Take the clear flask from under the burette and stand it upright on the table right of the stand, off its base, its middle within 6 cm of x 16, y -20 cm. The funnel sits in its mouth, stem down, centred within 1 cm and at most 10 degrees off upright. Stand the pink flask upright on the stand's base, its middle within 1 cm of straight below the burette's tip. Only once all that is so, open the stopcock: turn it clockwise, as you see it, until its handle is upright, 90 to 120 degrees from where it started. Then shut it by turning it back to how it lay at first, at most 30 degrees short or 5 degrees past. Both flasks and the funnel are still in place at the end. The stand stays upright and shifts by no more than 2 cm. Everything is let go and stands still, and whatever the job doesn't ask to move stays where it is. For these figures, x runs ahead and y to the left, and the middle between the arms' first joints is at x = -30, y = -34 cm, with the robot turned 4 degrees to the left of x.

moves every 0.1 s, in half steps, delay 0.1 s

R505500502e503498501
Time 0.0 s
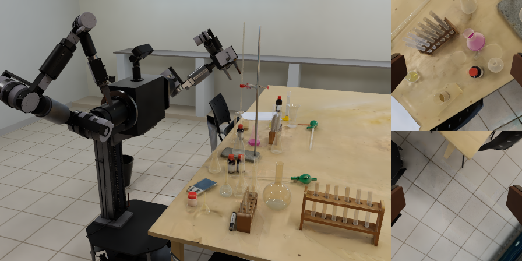C520 R419596584530595492532482407074e360578541 L561613797551584482424535445075e536593881

R523496511502496499500e512490504
R547494523504490501500e527480505
R568494535507486502500e541470508
R589496546507484502500e555464512
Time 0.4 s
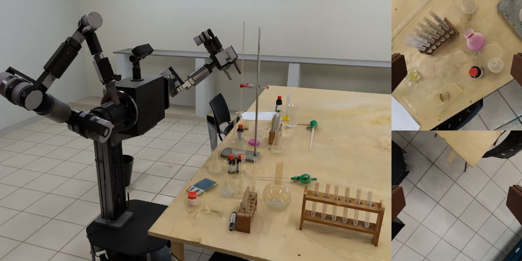C520 R429595589531595498538486409074e366575542 L561613797551584482424535445075e536593881

R608500557509482501500e571460515
R626508567511478500500e587462517
R642516576513476500500e601466521
R657528588515474499500e617472523
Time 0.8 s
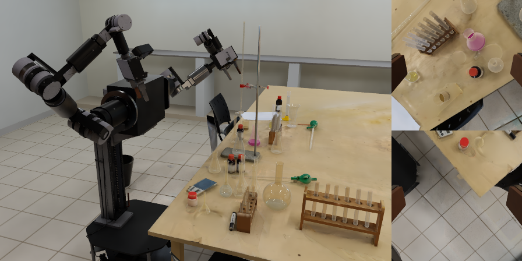C520 R457596604531594512553493415074e384567546 L561613797551584482424535445075e536593881

R664540596516472498500e629482528
R670554606518472496500e639494531
R669570615517474494500e647510536
R667586625519474493500e653526540
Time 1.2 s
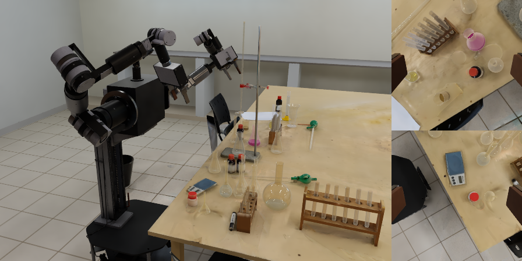C520 R496607627531590531569501428074e413567552 L561613797551584482424535445075e536593881

R661598633521474492500e653544547
R650610639523476492500e651560552
R638618646524478489500e644576556
R620620648521480488500e633588560
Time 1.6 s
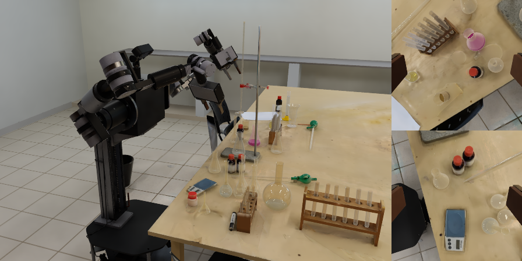C520 R530629658532579552582505443074e445579563 L561613797551584482424535445075e536593881

R601620649521482488500e619598565
R582620649523484487500e603606567
R563614645522488485500e588608568
R550604637521492486500e572606570
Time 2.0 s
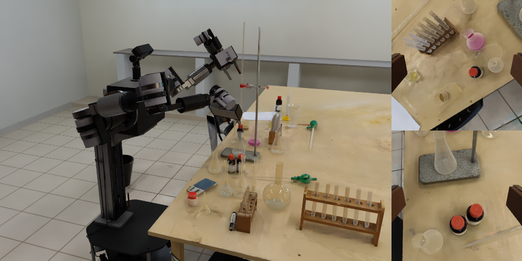C520 R551653690534565568588504453074e468600578 L561613797551584482424535445075e536593881

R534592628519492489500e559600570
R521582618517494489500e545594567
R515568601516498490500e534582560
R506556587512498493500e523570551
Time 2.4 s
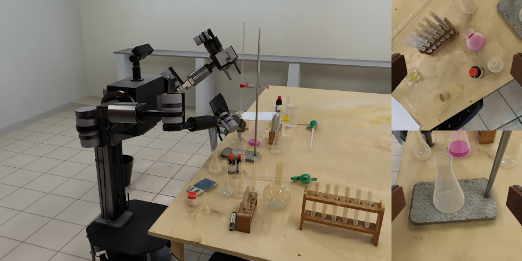C520 R558671716537551578590501456074e479619591 L561613797551584482424535445075e536593881

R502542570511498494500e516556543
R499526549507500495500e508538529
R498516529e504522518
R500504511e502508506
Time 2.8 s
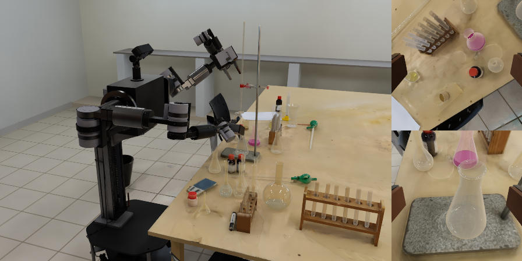C520 R558678727539546580590500456074e482629598 L561613797551584482424535445075e536593881

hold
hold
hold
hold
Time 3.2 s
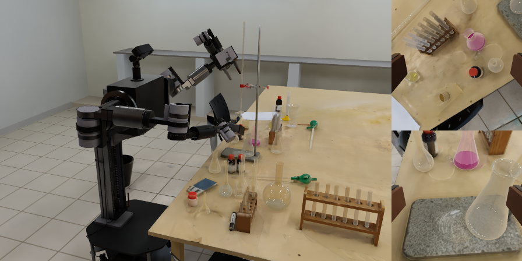C520 R558678727539546580590500456074e482630599 L561613797551584482424535445075e536593881

R500502500e499506498
R500504500500502500500e499506498
R503506501500504500500e501504502
R504510501498506501500e501506504
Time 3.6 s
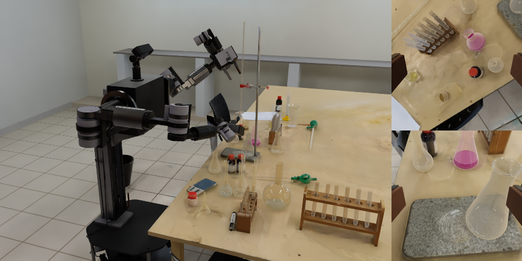C520 R559678727540546579589500455074e482631599 L561613797551584482424535445075e536593881

R506510500496510501500e502506506
R511510500496512501500e502506506
R515508499498512501500e501508508
R518506498500512500500e500508506
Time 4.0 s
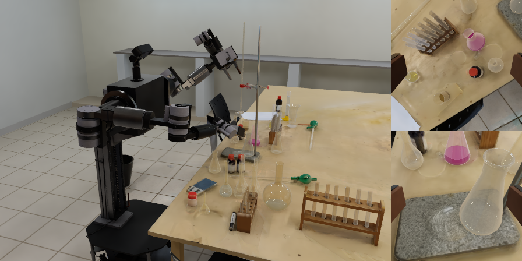C520 R562681726547548574584500446074e482632601 L561613797551584482424535445075e536593881

R520506497500514500500e501508508
R522502496502514499500e501508508
R523496494501514497500e500508506
R523496494501514497500e500506506
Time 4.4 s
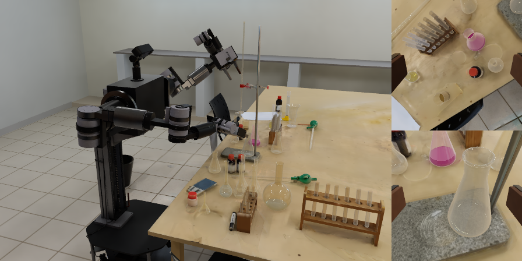C520 R566681725555547569578500438074e483633602 L561613797551584482424535445075e536593881

R522494496503510497500e502504506
R516496496503506497500e501504504
R509498497e501504502
Re500502500
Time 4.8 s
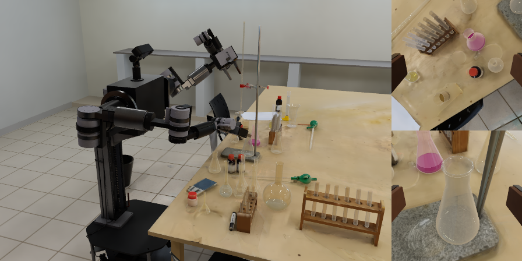C520 R569680725559545567575500434074e483634603 L561613797551584482424535445075e536593881

hold
hold
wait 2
R505504507500502500490
R510510511500502500490
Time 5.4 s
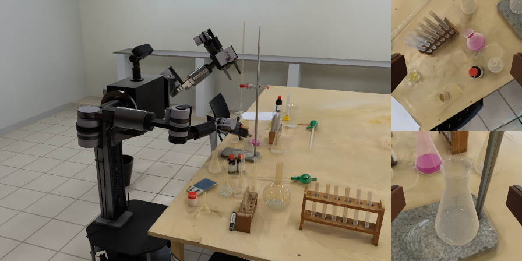C520 R570680725559545567575500433069e483634604 L561613797551584482424535445075e536593881

R509512514500500500485
R509514514500500500488
R511512513500500500485
R511512513500500500487
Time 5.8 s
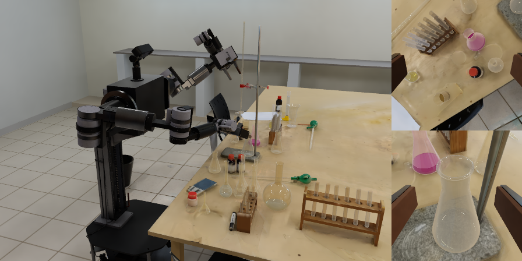C520 R572683728560545567575500433049e483637608 L561613797551584482424535445075e536593881

R512512515500500500490
R512510515500500500493
R512508515e499528522
R512506517e499528522
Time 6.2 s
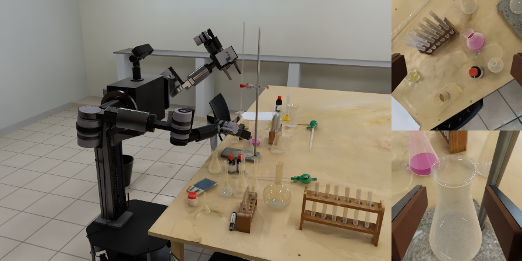C520 R576685731560545566574500433041e484640612 L561613797551584482424535445075e536593881

R506504511
R505502507
R510502509
R509502512
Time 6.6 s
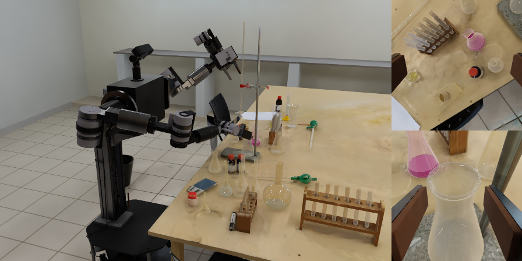C520 R577686733560545567574500433041e484643615 L561613797551584482424535445075e536593881

R509500512
R505500507500500500478
R501500502500500500478
R500500500500500500491
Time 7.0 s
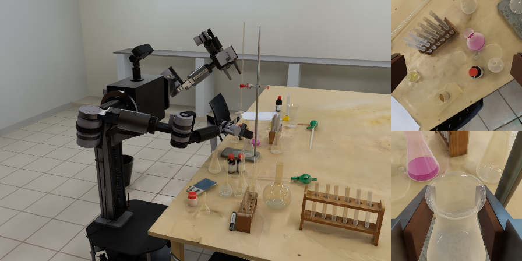C520 R578686735560545567574500433028e484644617 L561613797551584482424535445075e536593881

R500500500500500500491
R500500500500500500491
R497492499
R495482498
R492480495
R489482493e498498484
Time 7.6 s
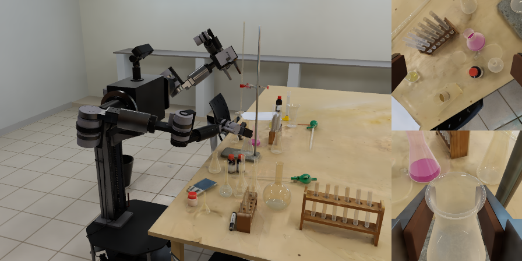C520 R577683734560545567575500433028e484642616 L561613797551584482424535445075e536593881

R490482491e498500484
R490482491
R494490496
hold
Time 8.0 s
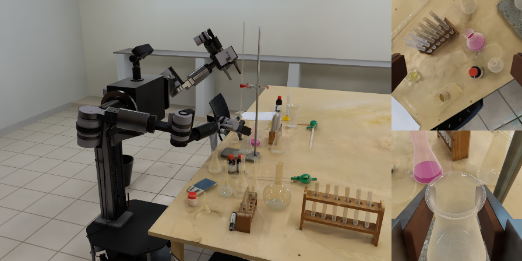C520 R575680733560545567575500433028e484641613 L561613797551584482424535445075e536593881

hold
hold
R494500496e499502492
R471502485500494500490e496502465
R444504469500490500490e491502435
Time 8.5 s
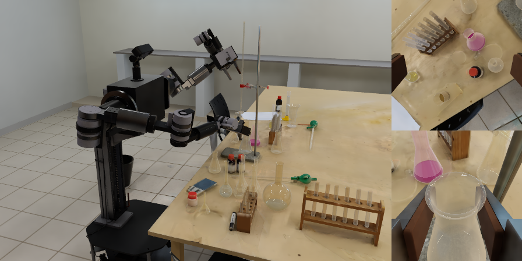C520 R572680732558545568576500435028e483641608 L561613797551584482424535445075e536593881

R422510456499488498490e484502414
R403512450499486498490e478502404
R393514445500486500490e472502404
R397514450501488502490e470502413
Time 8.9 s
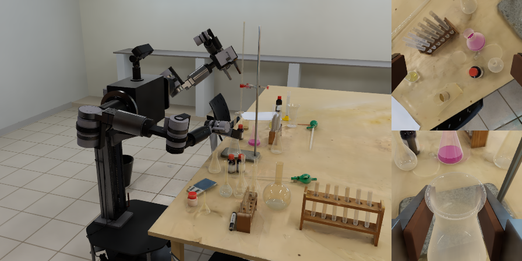C520 R551683722551544574582499443028e479641591 L561613797551584482424535445075e536593881

R413510459499490503490e474500433
R446506475500494500490e483500459
R483502489e493500486
R497500499
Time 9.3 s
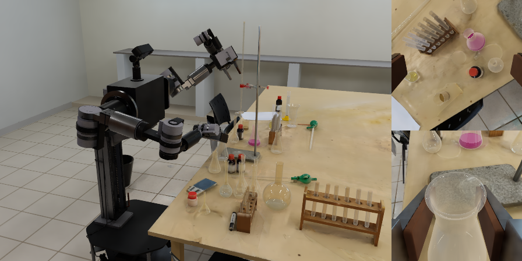C520 R538684716547545576585500447028e475641580 L561613797551584482424535445075e536593881

hold
hold
hold
R500510500
R500518500
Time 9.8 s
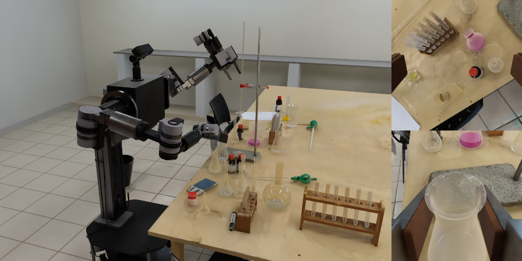C520 R538685716547545576585500447028e475642580 L561613797551584482424535445075e536593881

R500520500
R500520500
R500518500
R500514500
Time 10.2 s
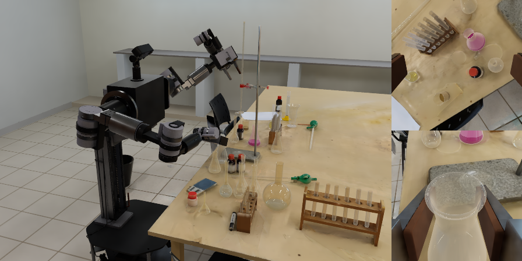C520 R538689716547545576585500447028e474644580 L561613797551584482424535445075e536593881

R500510500
R500510500
R500506500498500501523
R500500500500500500523
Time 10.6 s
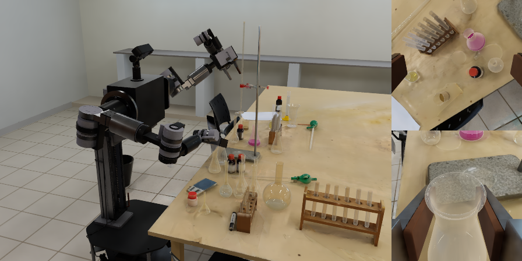C520 R538691716547545576585500447042e474646580 L561613797551584482424535445075e536593881

R500500500500500500508
hold
hold
hold
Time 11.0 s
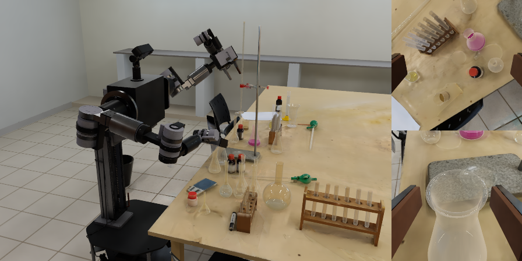C520 R538691716547545576585500447050e474645580 L561613797551584482424535445075e536593881

R495496493500500500508
R490492484500500500508
R494496489
R497496491500500500509
R493492488500500500509
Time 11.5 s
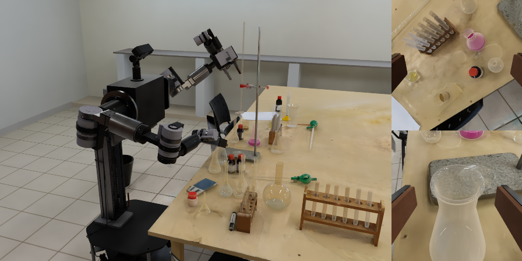C520 R537690714547545576585500447064e473644578 L561613797551584482424535445075e536593881

R493492488
R494488489
R493484488
R493482488500500500507
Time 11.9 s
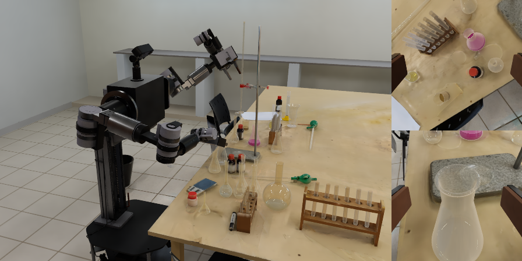C520 R535687711547545576585500447066e472642575 L561613797551584482424535445075e536593881

R495480491500500500507
R495478491
R495478491
R498488494
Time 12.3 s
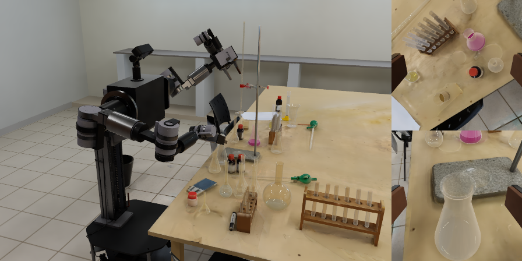C520 R534683709547545576585500447072e471640573 L561613797551584482424535445075e536593881

hold
hold
hold
R504500488499502498500e497492492
R513496455500506494500e485466469
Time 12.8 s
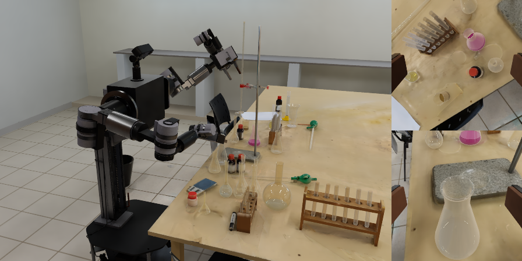C520 R534682708548545576585499447072e469636570 L561613797551584482424535445075e536593881

R521488412500510489500e467432444
R521480371500512487500e447406424
R511468343499510485500e424390413
R494458332502510489500e402384412
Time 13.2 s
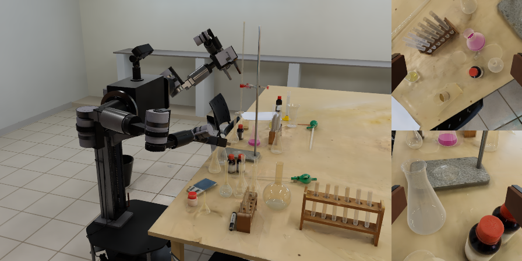C520 R537677682557539572580492441072e458619557 L561613797551584482424535445075e536593881

R472452329505508492500e385386418
R449452342507504495500e374398429
R435458362509504501500e374420441
R434462390510502503500e386442454
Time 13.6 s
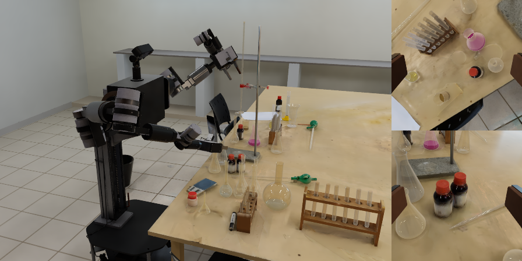C520 R527667649561533573578494438072e435599542 L561613797551584482424535445075e536593881

R444472422510502503500e411460471
R465484455e448478485
R488496483e481492494
hold
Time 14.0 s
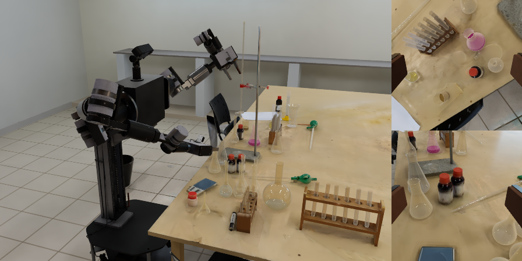C520 R518663638561530573577498437072e421592537 L561613797551584482424535445075e536593881

hold
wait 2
R503506484503500501500e497504497
R509524443506502498500e486522484
R512552393507506495500e469544469
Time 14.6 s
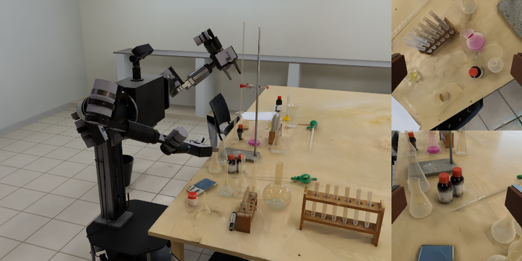C520 R519667629562527574577499436072e417596534 L561613797551584482424535445075e536593881

R499580351508510497500e454558461
R473604331504510499500e443564461
R444616327502508499500e438562463
R425612346501506502500e441554472
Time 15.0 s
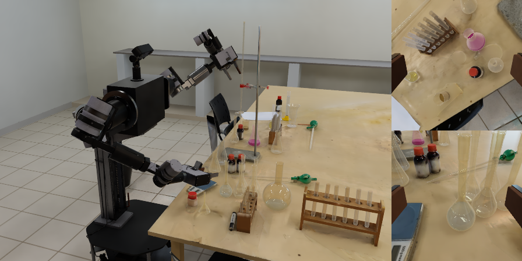C520 R513685598566523572574499433072e408606528 L561613797551584482424535445075e536593881

R425594381499504504500e450540480
R447558430e469522490
R480522473e486506497
R498504494
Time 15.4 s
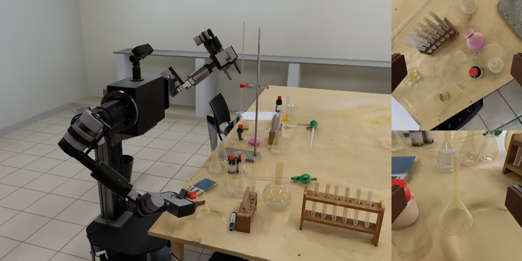C520 R502699581567525570573500431072e401613524 L561613797551584482424535445075e536593881

hold
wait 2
R505504507
R511508513
R512510515498500501490
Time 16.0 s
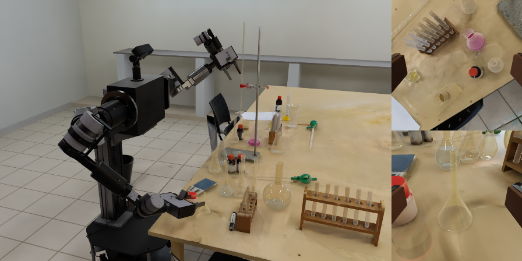C520 R503700582567525570573500431072e402614524 L561613797551584482424535445075e536593881

R512512515498500501490
R514510514500500500490
R514510514500500500492
R512512515500500500490
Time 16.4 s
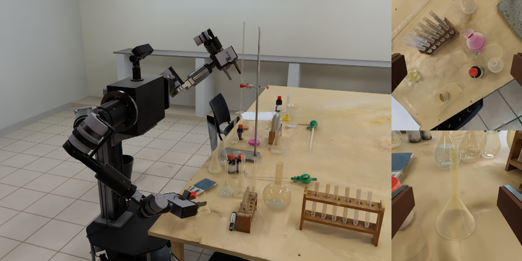C520 R506703586567526570572500431056e405616525 L561613797551584482424535445075e536593881

R512512515500500500492
R512510515500500500491
R512510515500500500492
R514510514500500500490
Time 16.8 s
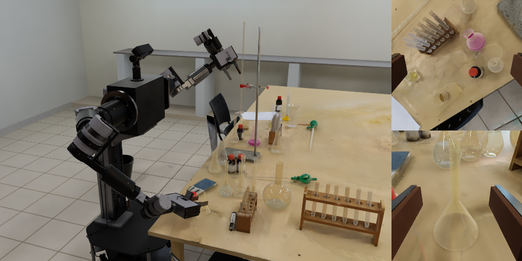C520 R509705588567526570572500431047e408617525 L561613797551584482424535445075e536593881

R514508516500500500492
R514506516499500498489
R514506514499500498490
R507504508
